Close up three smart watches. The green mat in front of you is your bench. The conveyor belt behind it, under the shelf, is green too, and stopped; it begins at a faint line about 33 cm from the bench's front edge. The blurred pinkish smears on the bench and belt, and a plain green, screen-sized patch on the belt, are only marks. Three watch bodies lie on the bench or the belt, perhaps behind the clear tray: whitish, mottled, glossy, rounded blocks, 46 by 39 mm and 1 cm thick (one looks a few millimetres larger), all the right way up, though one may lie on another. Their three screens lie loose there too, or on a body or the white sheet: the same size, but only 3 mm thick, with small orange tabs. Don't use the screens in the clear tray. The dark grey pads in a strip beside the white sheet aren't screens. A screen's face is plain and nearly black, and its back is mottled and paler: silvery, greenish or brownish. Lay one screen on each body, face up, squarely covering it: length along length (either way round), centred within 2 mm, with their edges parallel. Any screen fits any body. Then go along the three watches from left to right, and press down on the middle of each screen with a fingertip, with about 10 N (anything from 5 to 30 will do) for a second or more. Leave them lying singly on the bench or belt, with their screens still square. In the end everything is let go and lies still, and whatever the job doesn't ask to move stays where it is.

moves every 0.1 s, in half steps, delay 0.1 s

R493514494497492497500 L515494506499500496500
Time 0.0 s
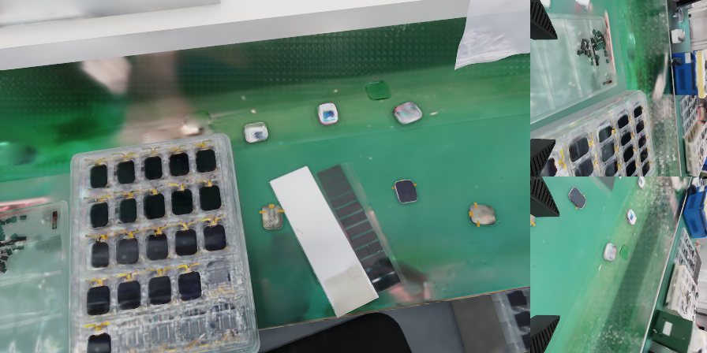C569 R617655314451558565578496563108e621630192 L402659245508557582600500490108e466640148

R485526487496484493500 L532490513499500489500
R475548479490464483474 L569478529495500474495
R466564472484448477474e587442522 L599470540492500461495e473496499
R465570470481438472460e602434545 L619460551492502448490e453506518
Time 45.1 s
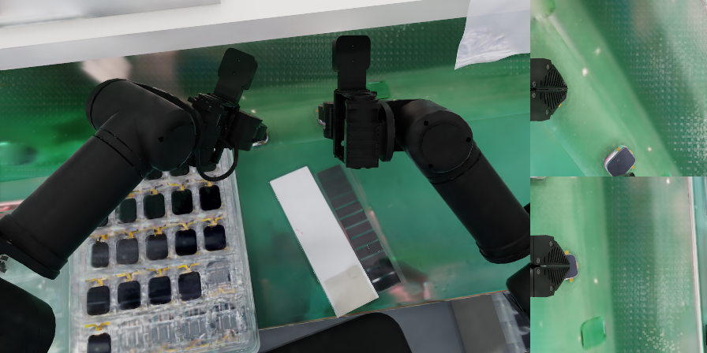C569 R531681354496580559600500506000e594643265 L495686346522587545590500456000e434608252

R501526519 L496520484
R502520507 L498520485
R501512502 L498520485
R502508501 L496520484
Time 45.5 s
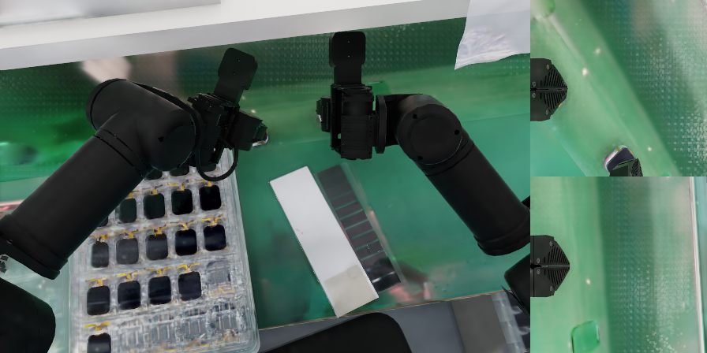C569 R531684357497580559600500506000e593642267 L495686346522587545590500456000e434608252

R502510499 L496520484
R503514497499500498500e511496505 L498520485
R504516493e510496507 L498520485
R504512493497498497500 L496520484
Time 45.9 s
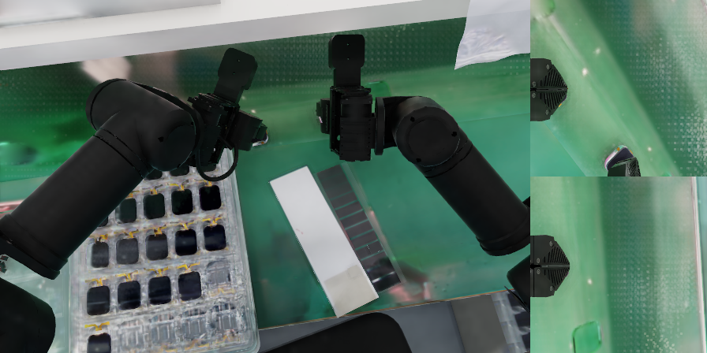C569 R531685357497580559600500505000e594642267 L495686346522587545590500456000e434608252

R503514490 L496520484
R502514492 L496520484
R504514493 L498520485
R504514493 L498520485
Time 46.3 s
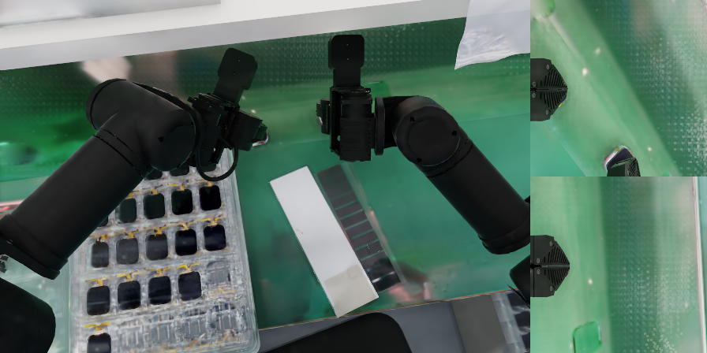C569 R531685356497581559600500506000e595641267 L495686346522587545590500456000e434608251

R504512493 L496520484
R504512493 L496520484
R502514492 L496520484
R502512494 L496520484
R504512495 L498520485
R504512495 L498520485
R504512495 L496520484
R504512495 L496520484
R504512495 L496520484
R502512494 L498520485
R502512494 L500508494498502501500
R504512495 L504494501500500500500
R504512495 L508478494501498498500
R504512495 L514462487504494495500
R502512494 L521430460509482484540
R502512494 L528406435513472477540
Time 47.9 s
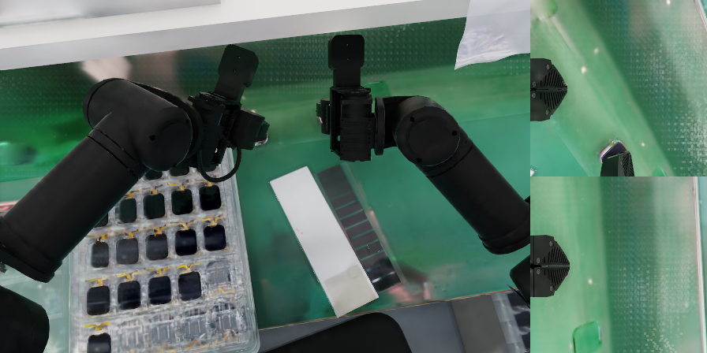C569 R531685356497581559600500506000e595641267 L497678343522584549593497463006e431608249

R504512495 L528434406501502498538
R504512495 L530470386488532520520e493494496
R504512495 L519504431493524517508e508508502
R502512494 L524526473499508504500
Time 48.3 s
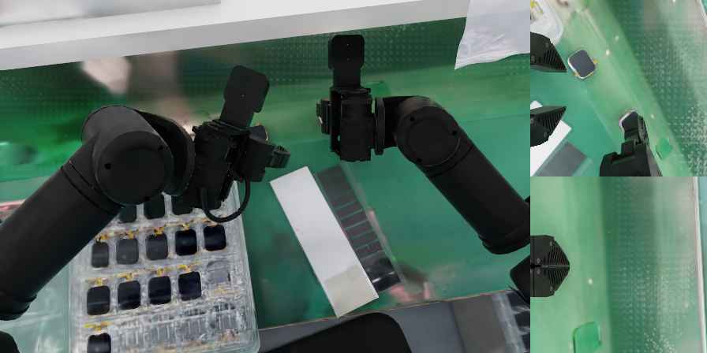C569 R531685356497581559600500506000e595641267 L501669325522586546590500456043e425611243

R502512494 L516530486
R504512495 L511512491
R504512495 L502504499
R504512495
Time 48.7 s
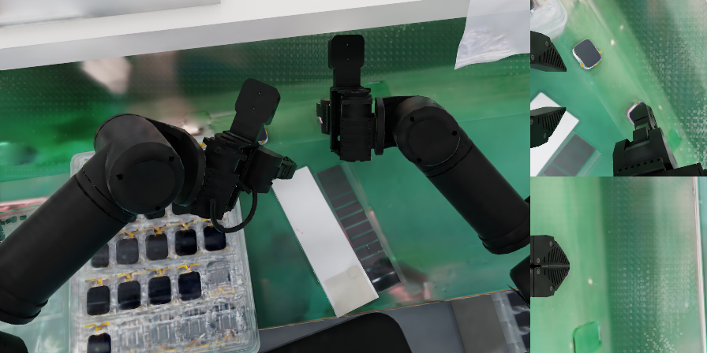C569 R531685356497581559600500506000e595641267 L503673324522587545590500456044e426613242

R502502499 L502502499
R501492504500500500500 L503502497
R510474501504506499500 L502502499
R519458497508510500500
R562460478523532498500
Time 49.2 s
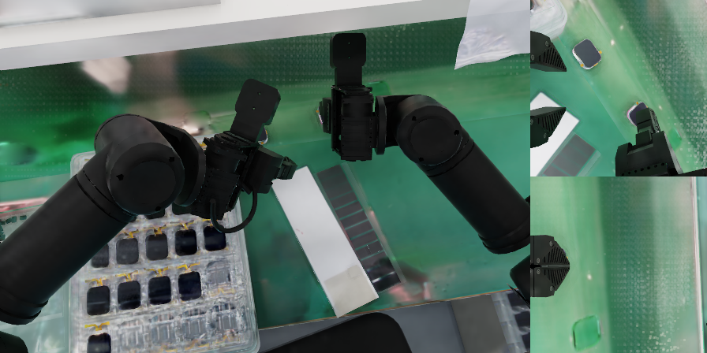C569 R533682356500579561600498503000e596643264 L503673323522587545590500456044e426613242

R611468460539554494500
R629500438539556492500
R626516433535552493500
R595518448522536496500e508520403
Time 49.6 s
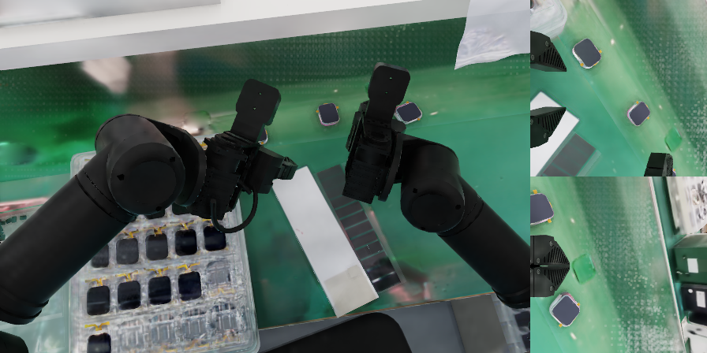C569 R555677350527561575594498467000e601647250 L503673323522587545590500456044e426613242

R562512463511520497500e496514426
R531504484504510501500
R512500495
R501496502
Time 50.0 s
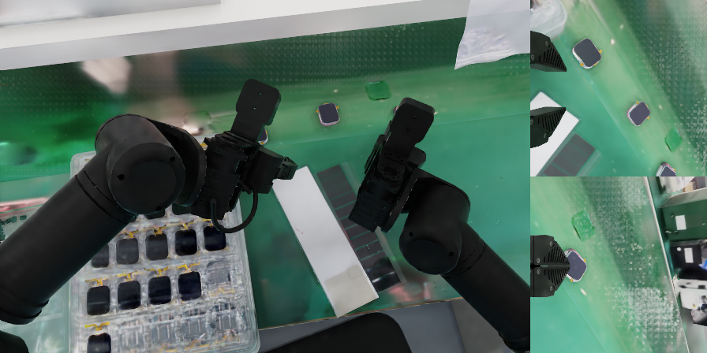C569 R566679344538554575589499455000e603650238 L503673323522587545590500456044e427613242

hold
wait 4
R505500504500492500500 L499506510
R509500507500482500500 L498514522
R522502510501462498500 L495526546500500500460
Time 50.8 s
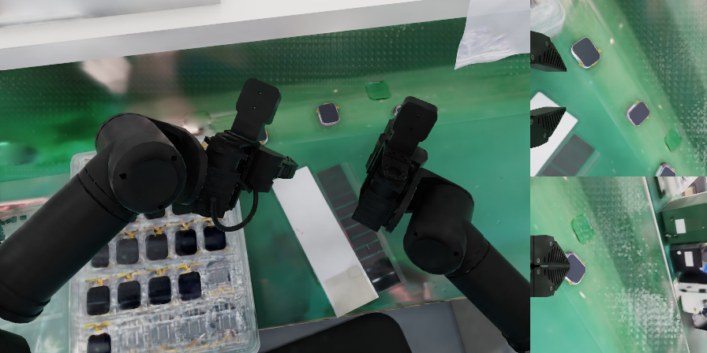C569 R566679345533555577592500461000e609647237 L503674325522587545590500456044e428613244

R526504511501444498500e623450474 L493532564500500500460
R537504510502434494540e644424475 L491526556500498500465
R537504508501430496540 L491518539500498500484
R541504509502434494540 L497510520
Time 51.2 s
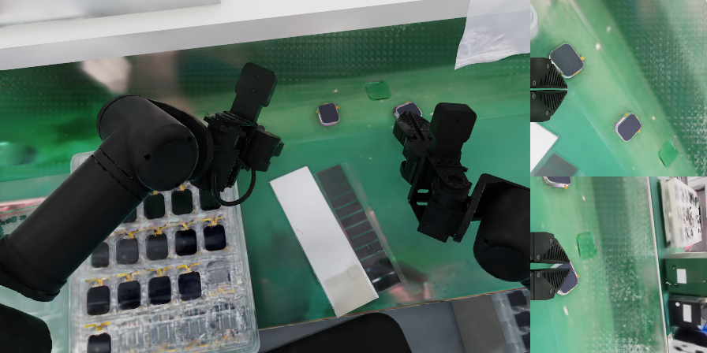C569 R568680347492554584600502508025e631635234 L502680336523587544589499455000e432613247

R540504511502440494539 L498502508
R535510508500458494527
R533510507500474494517
R516508502499488498506
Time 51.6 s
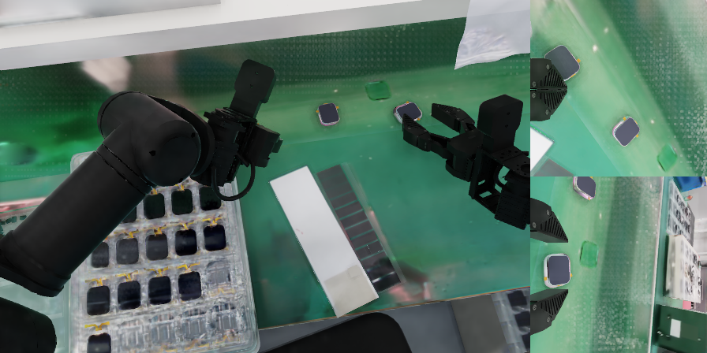C569 R573680349466554577592501540062e647619236 L502680336523587544590499456000e433612248

R512504503e501500496
Re497506495
hold
hold
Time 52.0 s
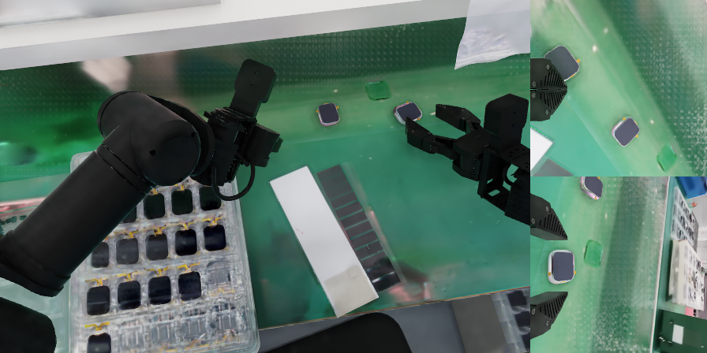C569 R574681349466554577591500540063e648618236 L502680336523587544590499456000e433612248

hold
R498502508
R494508515
R490520522
R486526527
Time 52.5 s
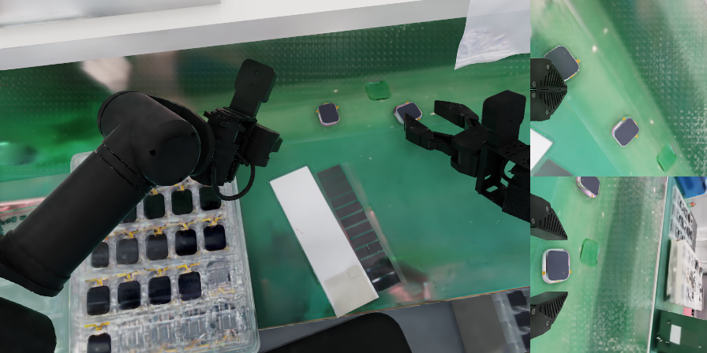C569 R573682352466554577591500541063e646619238 L502680336523587544590499456000e433612248

R487522525
R487518523
R492514514
R496510507
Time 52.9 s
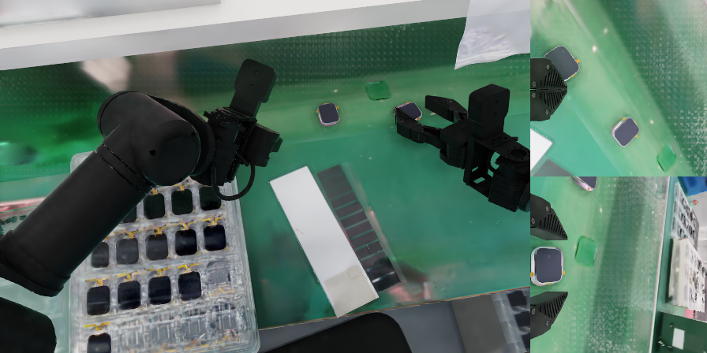C569 R571685357466554577591500541063e643623241 L502680336523587545590499456000e433612248

R498506501500500500489
R499506498500500500489
R499506496498500499491
R501504498
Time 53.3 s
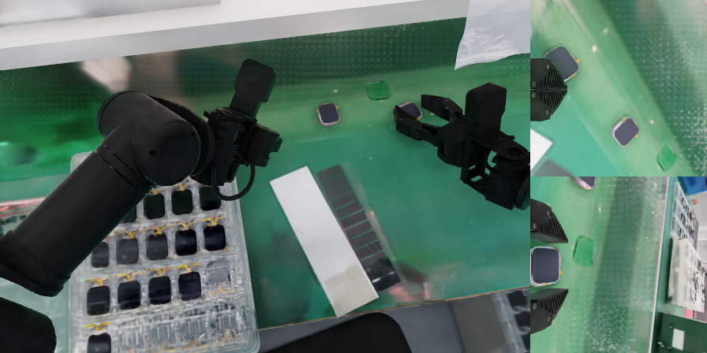C569 R571685357466553577591500541055e643624241 L502680336523587545590499456000e433612248

R501504498
hold
hold
R500502500500500500485
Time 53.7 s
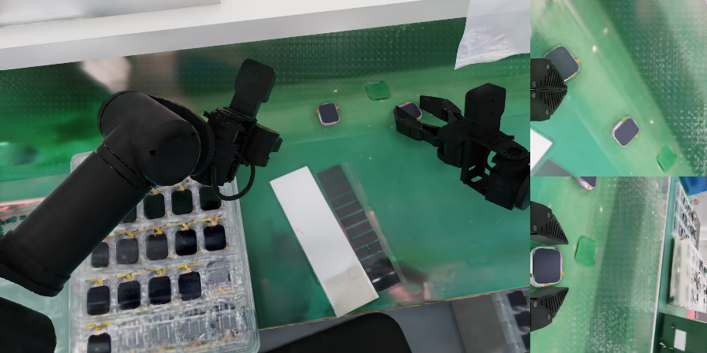C569 R571686357466554577591500541053e643624241 L502680336523587545590499456000e433612248

R500502500500500500485
R500500500500500500489
R500500500500500500495
R500500500500500500495
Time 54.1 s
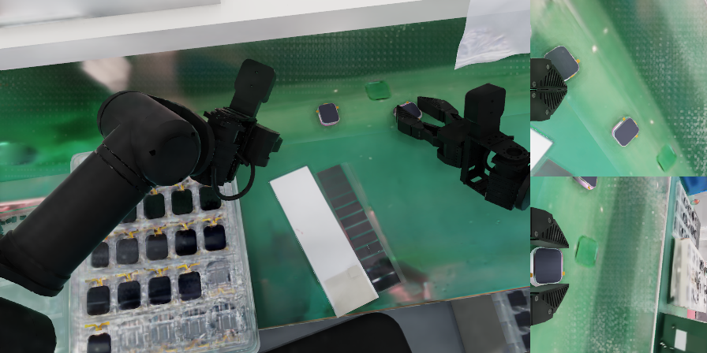C569 R571686357466554577591500541044e643624242 L502680336523587545590499456000e433612248

R500500500500500500495
R500498500500500500505
R500494500
R499496502
R499496504
R499500504500500500509
R499504502
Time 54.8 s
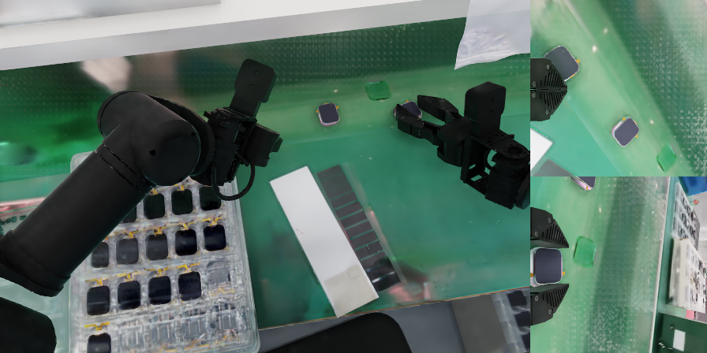C569 R571685358466554577591500541044e643624242 L502680336523587545590499456000e433612248

R500504500
hold
hold
hold
R500500500500500500514
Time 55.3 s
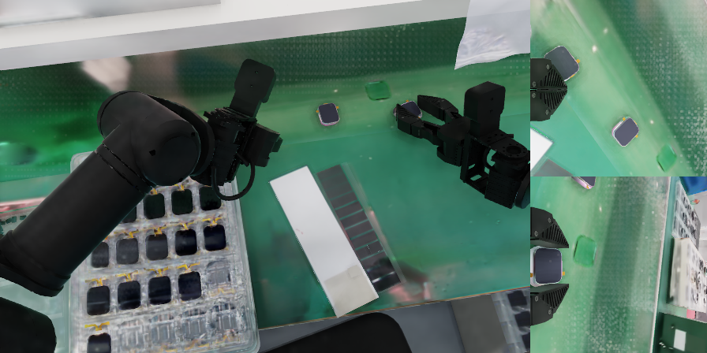C569 R571685358466554577591500541044e642624242 L502680336523587545590499456000e433612248

R500500500500500500509
R500500500500500500506
hold
hold
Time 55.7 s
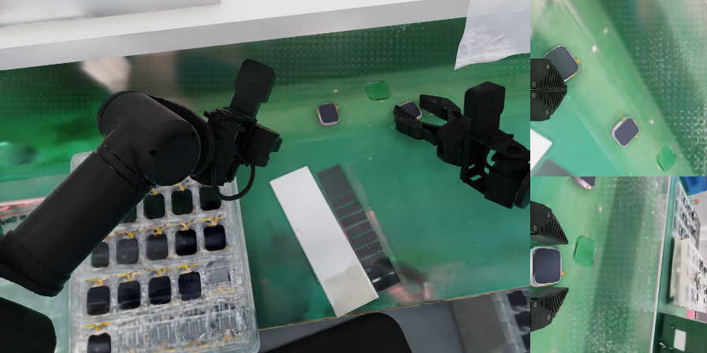C569 R571685358466554577591500541053e643623242 L502680336523587545590499456000e433612248

hold
R499488496 L487500515
R496476491 L477500531
R479466455498502499483 L470508541
R464464421496504499483 L472518540
R431476404484512498469 L480526526
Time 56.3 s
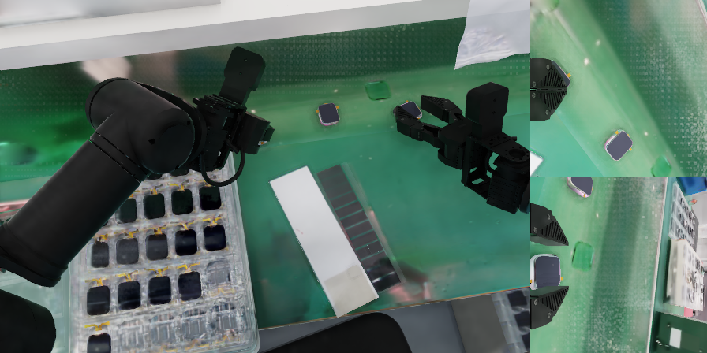C569 R567680350468555577592499539041e641625241 L497681344523586545590499455000e434610250

R414488408472524494477 L490528512
R379488442468530495467e362620543 L499522502
R363490479468532495476e303628566 L501514498
R360484526475526501487 L502512494
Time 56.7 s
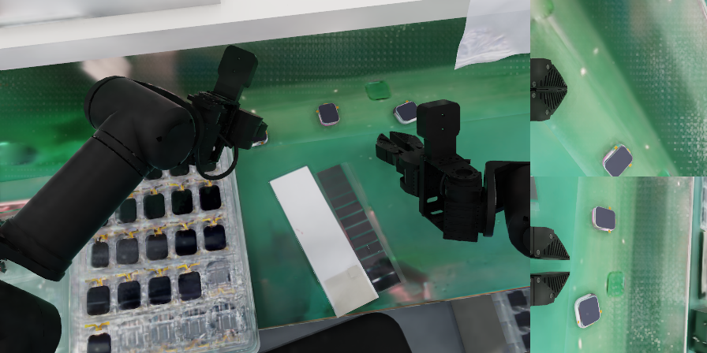C569 R550681336491574567599498516000e623637245 L495685346522586545590500456000e435610251

R375486555479520500500 L502512494
R421488555488512499500 L501516490498500501500
R446490539496504501500 L497516489
R483498518 L497518487495500503500
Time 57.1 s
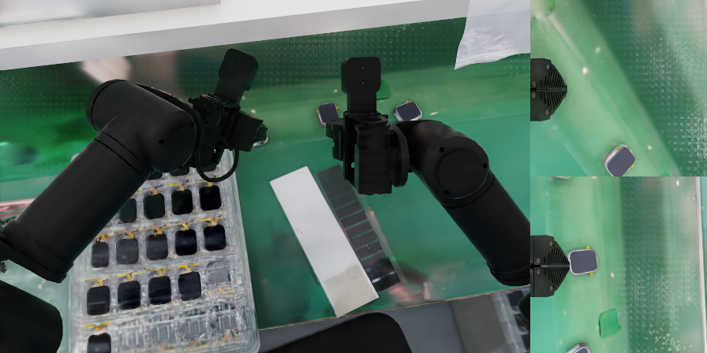C569 R533679345497580560600499506000e597646258 L496686346522586545590500456000e435610251

R495500505 L496522484493500502500
L496520484495500503500
L496520484
L496520484
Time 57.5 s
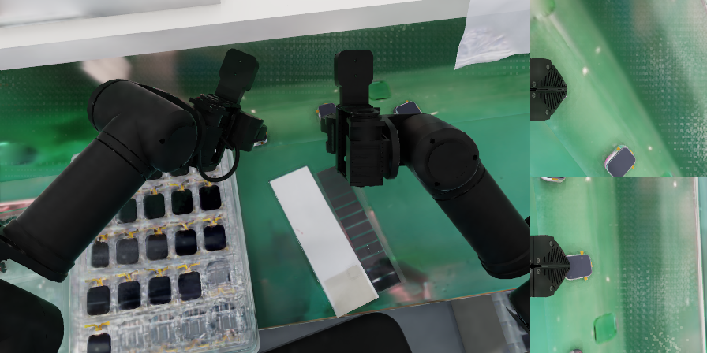C569 R532679345497580560600499506000e595645260 L496686346521587545590501456000e435610251

L496520484
L496520484
L496520484
L496520484
L496520484
L496520484
L496520484
L496520484
L496520484
L496520484
R499498520 L496520484
R499498541 L496520484
R498506553 L500506494498500499500
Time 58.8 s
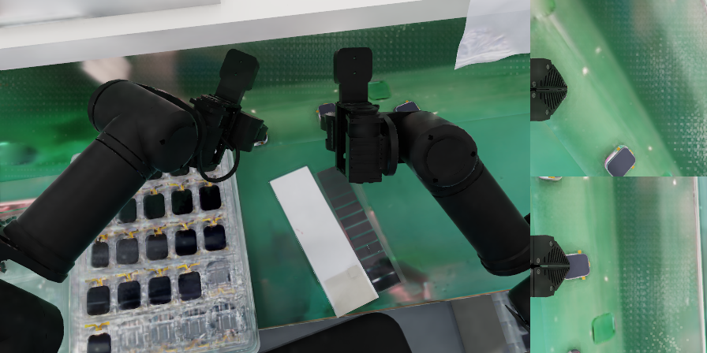C569 R532679349497581559600499506000e594644262 L496686346521587545590501456000e435610251

R500514554 L504494501501500498500
R501522535 L506476493
R499524518 L507460483501500496500
R498518506 L500418469521496477540
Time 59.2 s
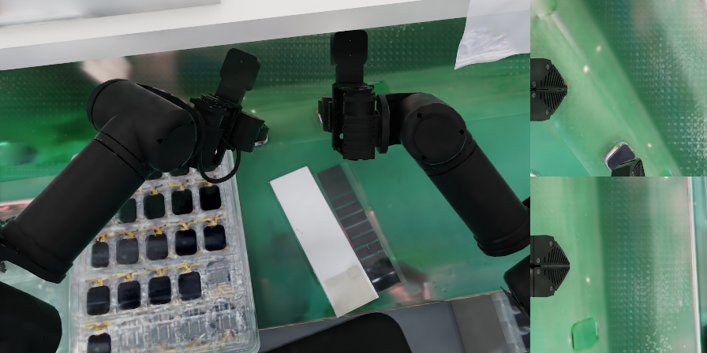C569 R532683356497580560600499506000e593642266 L497682344523586545590499456000e431611247

R499510502 L490388454536492460540
R500506500 L508446413504500493538
R501508498e511496505 L546504386471510529520e532512527
R502512494498500499500e511496505 L561510421479512525509e549520539
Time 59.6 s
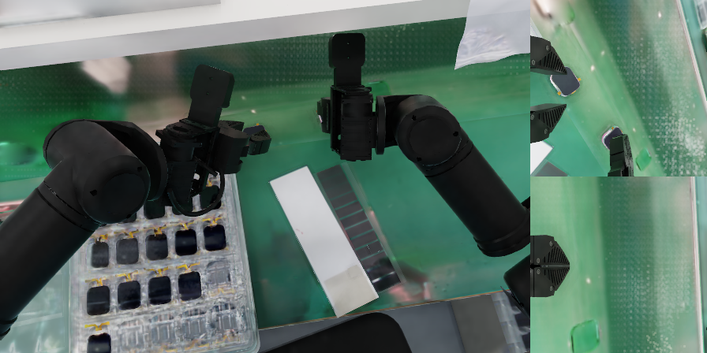C569 R532685357497580560600499506000e593642266 L496671332527582551591496459039e422613237

R502512492 L544510460492504506500
R500512492496498499500 L518514480
R501514490 L511506489
R500514492 L503502497
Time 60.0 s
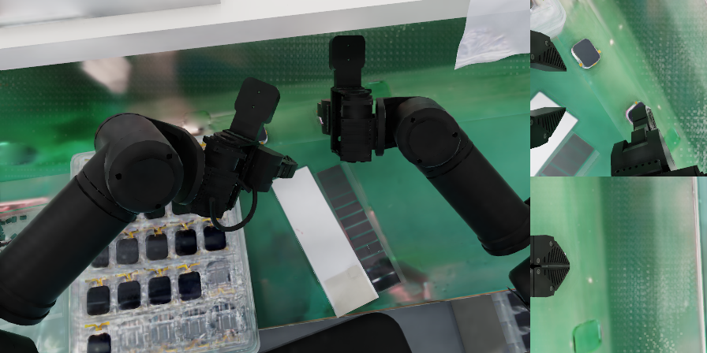C569 R532685356497580559600499506000e595642267 L503672324522587545590500456044e428616242

R500512492 L503502497
R500512492 L501502496
R500512492 L501502496
R500512492 L501502498
R500512492
R500512492
R500512492
R500512492
R500512492
R500512492
R500512492
R500512492
R500512492
R500512492
R500512492
R500512492
R500512492
R501502498498500499500
R499492502500500500500
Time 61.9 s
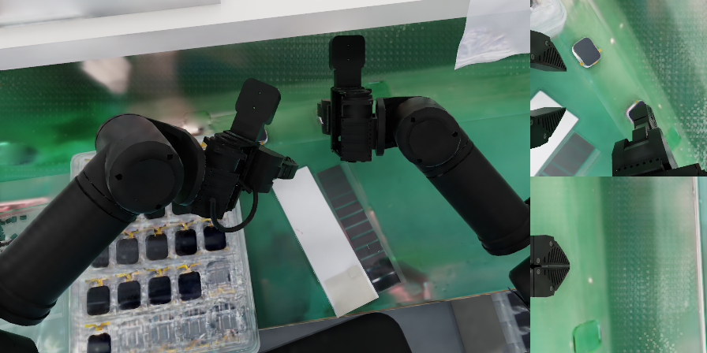C569 R532685356497581559600499506000e595642267 L503673324523587544590499456044e428616242

R509476498504504501500
R516460496506508500500
R565462476522532496500
R608470461539554494500
